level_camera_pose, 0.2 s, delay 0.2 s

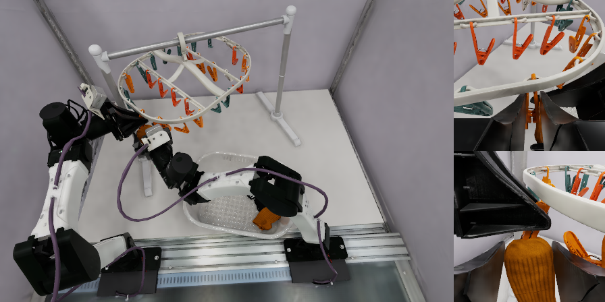R -261 564 463, -53 -35 77, 82 -2 57, 52. L -266 524 482, 83 1 56, 56 -2 -83, 15. Camera 881, -2 83 56, 100 3 0
R435641366447465577582498557052 L434631370583501556556498417015

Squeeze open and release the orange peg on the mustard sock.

R435641366446464577582498557012 L434631370583501556556498417030
